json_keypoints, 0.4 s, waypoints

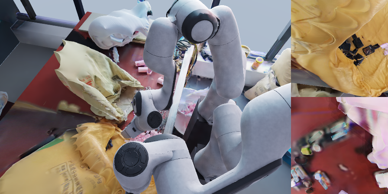R 401 22 16, 41 -28 -87, 55 83 -1, 27. L 298 361 312, 0 -1 -100, 2 -100 1, 78. Camera 248 471 1002, 11 -53 -84, -98 -20 0
{"right": {"points": [351.5, 55.7, 120.4, 387.9, 2.7, 16.4, 414.0, 42.0, 16.2]}, "left": {"points": [298.7, 361.7, 431.9, 299.3, 311.8, 312.3, 297.7, 409.8, 311.5]}}

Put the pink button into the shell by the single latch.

{"right": {"points": [352.4, 56.2, 115.6, 388.8, 2.8, 11.7, 415.5, 43.3, 11.5]}, "left": {"points": [298.7, 361.6, 431.9, 299.2, 311.8, 312.2, 297.7, 409.8, 311.6]}}
